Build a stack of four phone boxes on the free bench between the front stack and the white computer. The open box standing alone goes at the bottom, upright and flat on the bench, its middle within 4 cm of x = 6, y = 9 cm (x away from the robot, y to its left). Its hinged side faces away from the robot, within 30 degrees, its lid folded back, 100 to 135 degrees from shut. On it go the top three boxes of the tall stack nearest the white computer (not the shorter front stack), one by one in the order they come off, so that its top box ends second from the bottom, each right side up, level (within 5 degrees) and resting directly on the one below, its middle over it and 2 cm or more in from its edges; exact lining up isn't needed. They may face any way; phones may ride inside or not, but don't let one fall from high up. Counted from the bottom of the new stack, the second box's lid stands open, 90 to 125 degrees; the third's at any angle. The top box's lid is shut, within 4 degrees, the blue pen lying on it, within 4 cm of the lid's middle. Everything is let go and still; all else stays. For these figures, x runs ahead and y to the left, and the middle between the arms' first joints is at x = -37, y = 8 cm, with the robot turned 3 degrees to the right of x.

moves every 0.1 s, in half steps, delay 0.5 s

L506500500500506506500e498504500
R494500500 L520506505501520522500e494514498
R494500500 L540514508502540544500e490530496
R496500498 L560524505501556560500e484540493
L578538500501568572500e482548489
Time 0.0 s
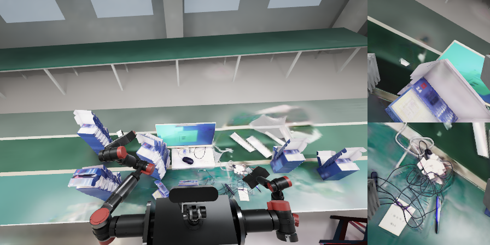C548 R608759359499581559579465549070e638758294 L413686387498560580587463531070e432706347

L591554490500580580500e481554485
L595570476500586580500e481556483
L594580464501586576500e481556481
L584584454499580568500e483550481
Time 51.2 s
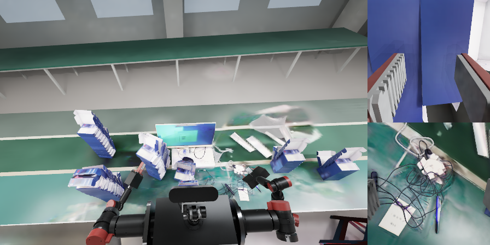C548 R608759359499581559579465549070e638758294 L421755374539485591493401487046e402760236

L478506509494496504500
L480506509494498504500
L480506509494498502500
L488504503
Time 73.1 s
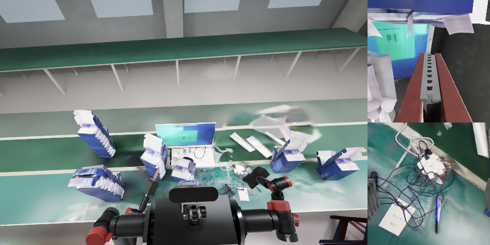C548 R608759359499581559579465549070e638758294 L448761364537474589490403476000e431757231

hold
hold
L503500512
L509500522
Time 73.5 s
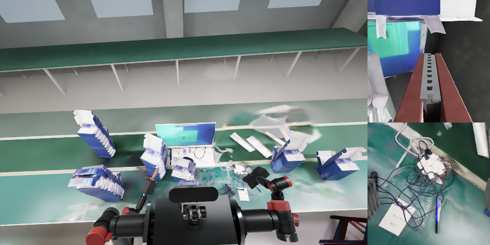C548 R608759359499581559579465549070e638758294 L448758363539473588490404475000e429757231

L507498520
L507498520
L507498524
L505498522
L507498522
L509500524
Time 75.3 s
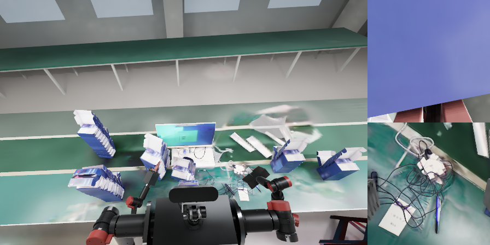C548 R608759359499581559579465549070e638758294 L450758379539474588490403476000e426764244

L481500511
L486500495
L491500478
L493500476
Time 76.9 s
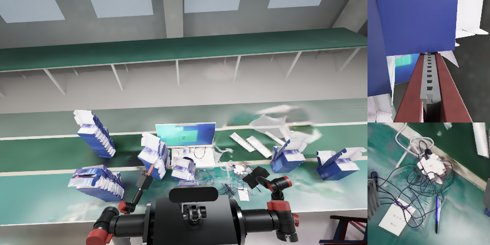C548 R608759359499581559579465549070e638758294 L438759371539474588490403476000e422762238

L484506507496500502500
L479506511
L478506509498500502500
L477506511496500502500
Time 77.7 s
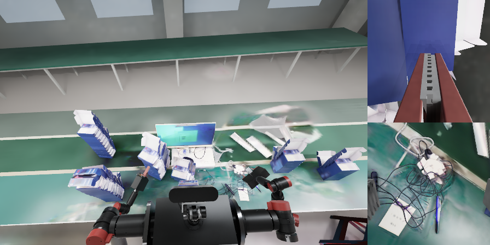C548 R608759359499581559579465549070e638758294 L430762370540478589491402480000e415761237

L477508511496498502540
L479508511496498502540
L477506511494496504532
L478506509494496504520
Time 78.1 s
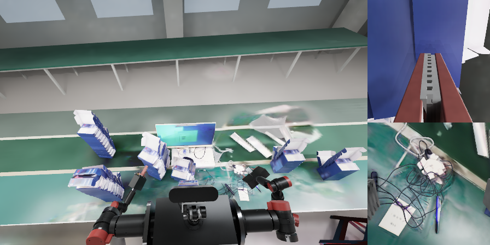C548 R608759359499581559579465549070e638758294 L425764373540481590492402483009e410762239

L478508509494498502508
L475508511492498504500
L478506509494496504500
L478506509494496504500
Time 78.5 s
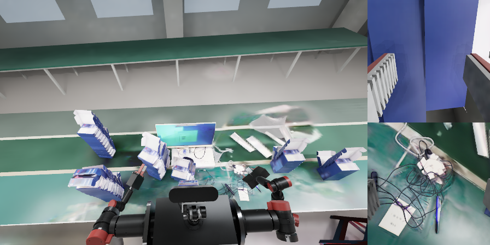C548 R608759359499581559579465549070e638758294 L420766375538486591495401487058e405762239

L477508511494496502500
L480506509494496504500
L488502505
L488500505498500502500
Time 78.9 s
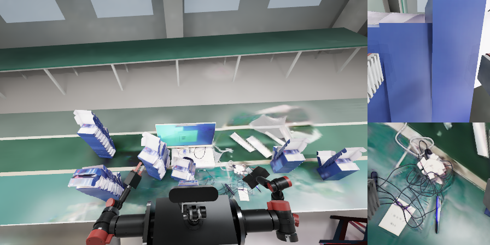C548 R608759359499581559579465549070e638758294 L415766378536491593497400491066e400761240

L486502507496498502500
L484500507496496502500
L488500503
L494490504498500502500
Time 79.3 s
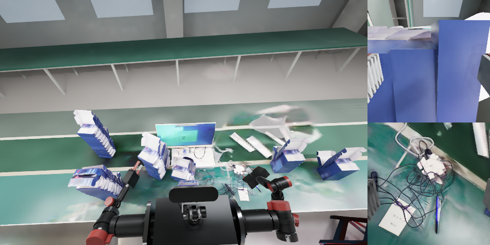C548 R608759359499581559579465549070e638758294 L411767380534495594499400495066e395760240

L496478506
L496482504
L500484502
L502476502
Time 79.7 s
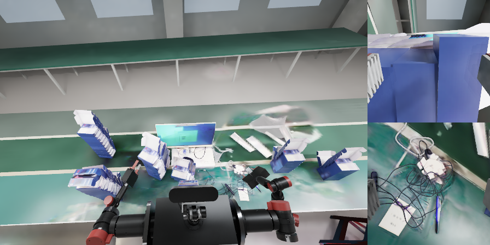C548 R608759359499581559579465549070e638758294 L408768381532498595499400498066e390759240

L500476502
L500488502
Le486494501
hold
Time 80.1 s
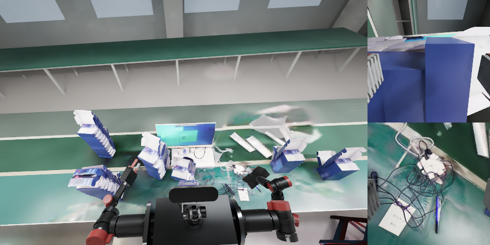C548 R608759359499581559579465549070e638758294 L407764382532499595500400499066e385756241

hold
hold
hold
L503502512498500500494
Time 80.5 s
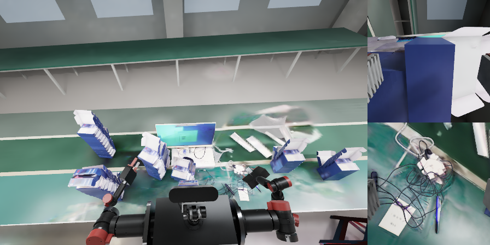C548 R608759359499581559579465549070e638758294 L407760382533499595500400499066e380754241

L507502522498500502494
L505500520500502502493
L505498520500502500495
L507498520
L507498520
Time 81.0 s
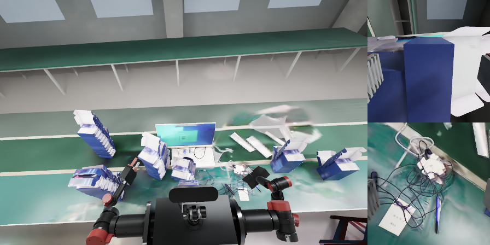C548 R608759359499581559579465549070e638758294 L408761383533500595500400500063e378754242

L505500520
L505498518
L507498518
L507500520
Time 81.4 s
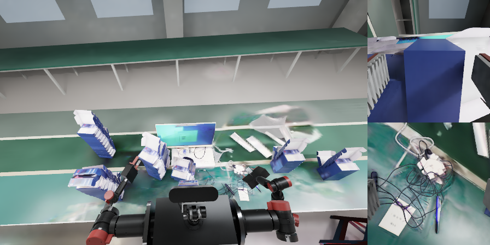C548 R608759359499581559579465549070e638758294 L409761387533500594500400500057e374753247

L505498520
L505498518
L507498518
L503498512500500500494
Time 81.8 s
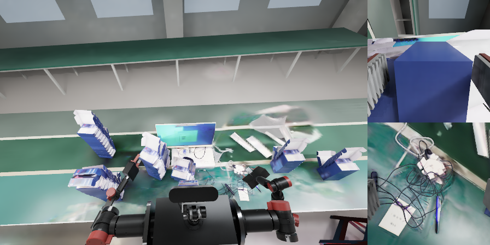C548 R608759359499581559579465549070e638758294 L411761391533500594500400500057e372753252

L500498504500500500494
L500500500500500500488
L500500500500500500488
L500500500500500500488
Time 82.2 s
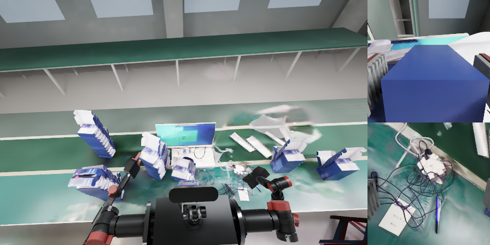C548 R608759359499581559579465549070e638758294 L412761395533500594501400500057e370753256

L500500500500500500488
L500500500500500500488
L500500500500500500494
L500500500500500500494
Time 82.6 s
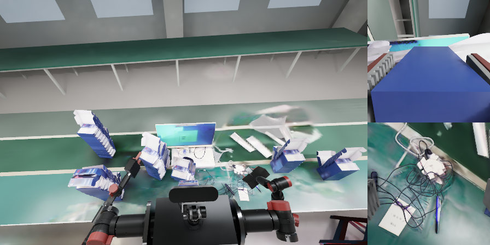C548 R608759359499581559579465549070e638758294 L412761396533500594501400500043e369753257

L500500500500500500494
L500500500500500500504
hold
hold
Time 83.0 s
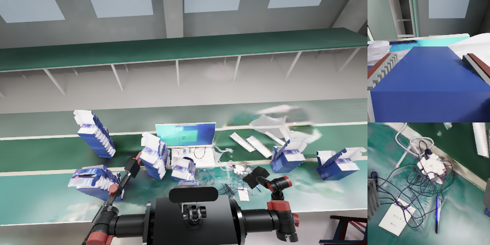C548 R608759359499581559579465549070e638758294 L412761396533500594501400500041e369753257

L500494498
L498488498
L496484494
L494480490
L493478488
L493478486
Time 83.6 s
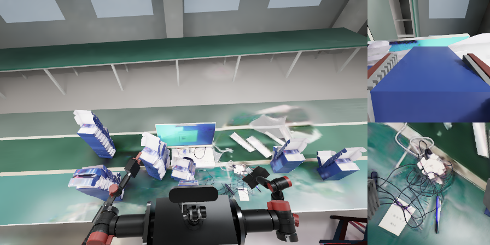C548 R608759359499581559579465549070e638758294 L412760396533500594501400500041e368752257

L495486488
L495486488
L495480488
L494486490
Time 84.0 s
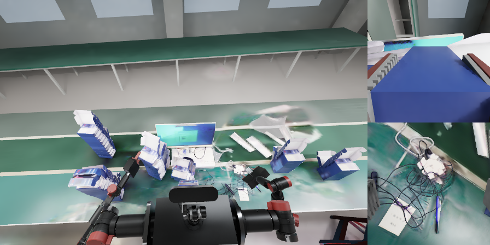C548 R608759359499581559579465549070e638758294 L411756394534500594501400500041e364749257

L498496496
hold
hold
hold
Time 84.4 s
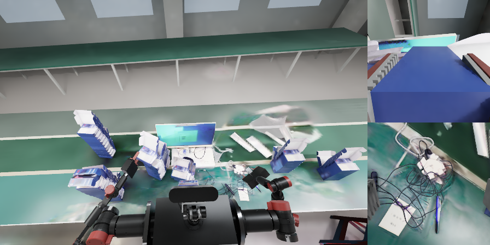C548 R608759359499581559579465549070e638758294 L410752391534500594501400500041e360745255

hold
L514498493e502502498
L553490476502506500500e504504496
L592482458502512498500e504504496
L611476445502514498500e506506494
L607472439500516498500e508508494
L587474446500512498500e506506494
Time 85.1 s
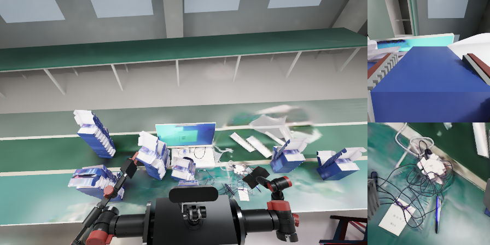C548 R608759359499581559579465549070e638758294 L410751391533500594502400499041e359744254

L554484464498508496500e504504496
L519494487e502502498
hold
hold
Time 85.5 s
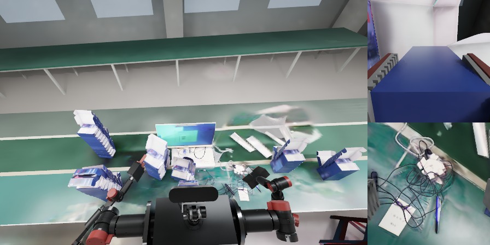C548 R608759359499581559579465549070e638758294 L433746379543499590502400497041e360745254

hold
hold
L506506500e512510497
L520522499500498498500e535528488
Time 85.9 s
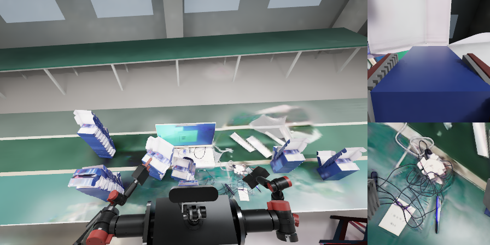C548 R608759359499581559579465549070e638758294 L439744375546499589500400498041e361746253

L540538496498496496500e561544483
L566542493498498496500e587556480
L588534492498500492500e609560481
L604520493501500488500e621554485
L612500495505500488500e623546491
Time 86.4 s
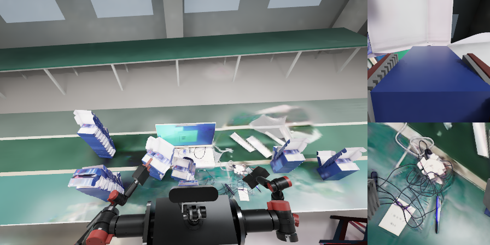C548 R608759359499581559579465549070e638758294 L441746375546499589500400498041e366749251

L604482499506502490500e610532497
L584474500506502492500e588520502
L550478500502500492500e554510502
L518490501e520504501
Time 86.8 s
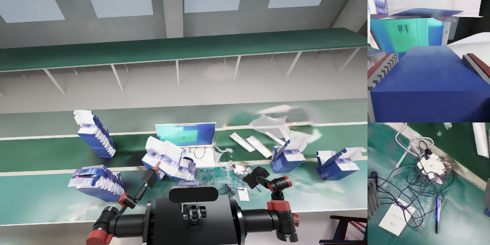C548 R608759359499581559579465549070e638758294 L459755373545498589496400499041e386760248

L504498500
hold
hold
hold
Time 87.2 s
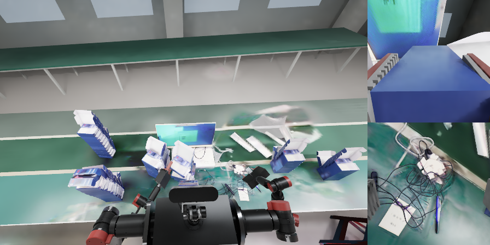C548 R608759359499581559579465549070e638758294 L478751372546492588491401495041e404765247

L498508506502498502500e506500500
L487534523502492504500e534502494
L476568539502482508500e569500487
L464594544500474506500e597494482
L456610534496470504500e609486485
L457620518492470506500e611478489
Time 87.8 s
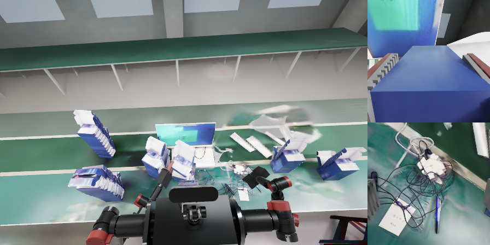C548 R608759359499581559579465549070e638758294 L478752373545491589491401495041e409765247

L464610500490472502500e602474495
L475590487492476502500e580476498
L487554487494484500500e548484500
L496518496496494498500e518494501
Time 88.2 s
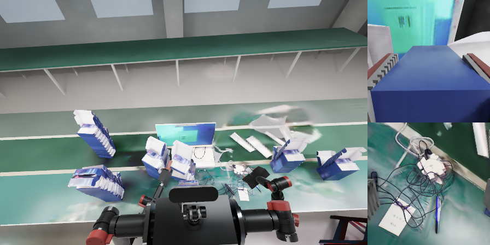C548 R608759359499581559579465549070e638758294 L471771381530493595500400493041e425764245

hold
hold
hold
hold
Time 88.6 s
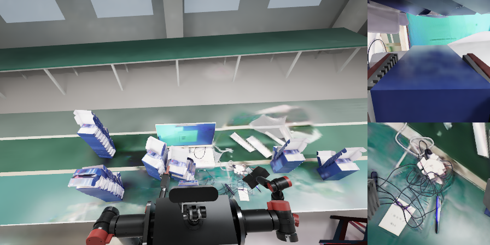C548 R608759359499581559579465549070e638758294 L465791379513500599502400500041e441760243

L500510500
L500518500
L502518502
L500516502e522494509
L500508502498498500500e522492505
L502508502
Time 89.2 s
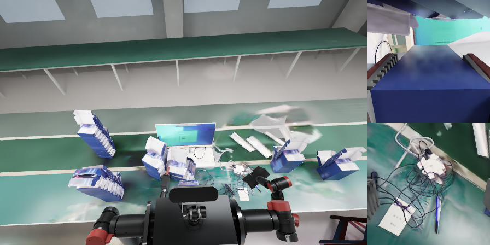C548 R608759359499581559579465549070e638758294 L465791380512500599501400500041e443759244

L502512502
L500512502
L500510500
L500508500
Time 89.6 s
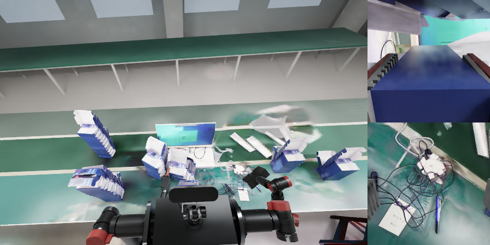C548 R608759359499581559579465549070e638758294 L465795380512502599501400501041e445759245

L500508502
L500506502
L500506502
hold
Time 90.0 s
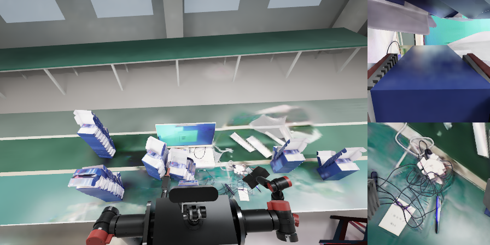C548 R608759359499581559579465549070e638758294 L465798380512502599501400502041e446759246

L500502500498500502500
L502504500
L502506500
L500504502
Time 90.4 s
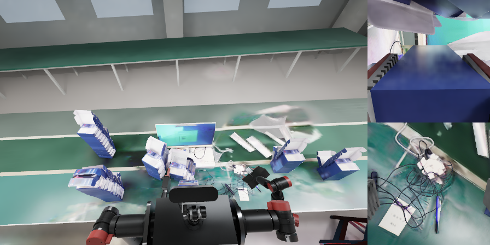C548 R608759359499581559579465549070e638758294 L465799380512502599501400502041e446759247

L500504502
L500504500
L500506500
L500506502
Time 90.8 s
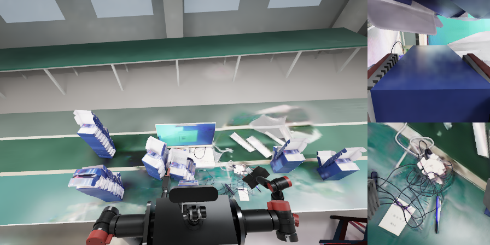C548 R608759359499581559579465549070e638758294 L465800380512503599501400503041e446759248

L500504502
L500504502
L500504500
hold
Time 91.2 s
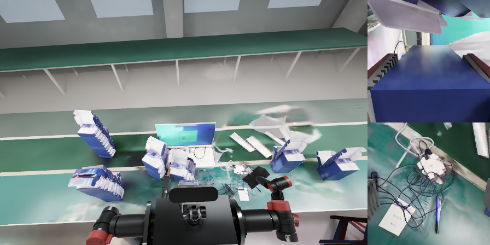C548 R608759359499581559579465549070e638758294 L465801380512503599501400503041e446760248

hold
hold
hold
L500500500498500500514
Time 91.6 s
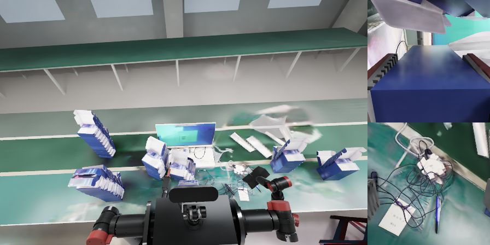C548 R608759359499581559579465549070e638758294 L465802380512503599501400503041e446760249

L500500500498500500507
hold
hold
hold
hold
